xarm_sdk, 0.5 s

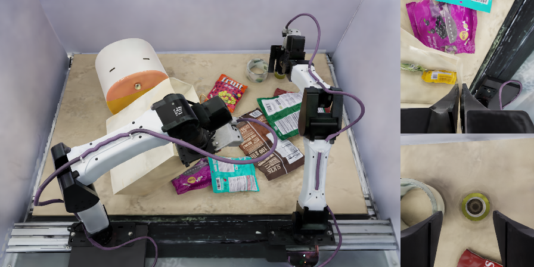R 637 -322 68, 79 -5 -61, -6 -100 0, 67. L 155 28 241, 13 -18 -97, -94 -32 -6, 2. Camera -171 0 972, 48 0 -87, -1 -100 0
right.set_servo_cartesian([637.4, -322.0, 67.7, 179.7, -52.4, -3.0])
right.set_gripper_position(652)
left.set_servo_cartesian([155.4, 27.8, 240.8, -176.3, -12.3, -71.9])
left.set_gripper_position(24)

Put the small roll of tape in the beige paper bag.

right.set_servo_cartesian([631.3, -332.9, 76.1, 179.6, -52.5, -2.5])
right.set_gripper_position(658)
left.set_servo_cartesian([155.1, 27.6, 240.7, -176.4, -12.3, -71.9])
left.set_gripper_position(0)
